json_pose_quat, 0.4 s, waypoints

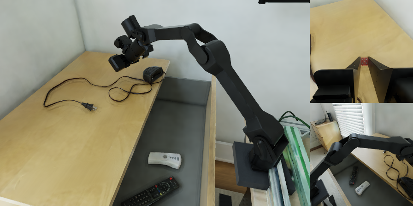R 536 -360 48, 60 -33 -73, -48 -88 1, 11. Camera 232 409 472, 16 -77 -62, -98 -20 0
{"arm": {"position": [0.536, -0.360, 0.048], "rotation": [0.093, 0.901, -0.228, 0.356], "gripper": 0.011}}

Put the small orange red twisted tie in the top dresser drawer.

{"arm": {"position": [0.452, -0.314, 0.085], "rotation": [0.081, 0.918, -0.221, 0.318], "gripper": 0.000}}
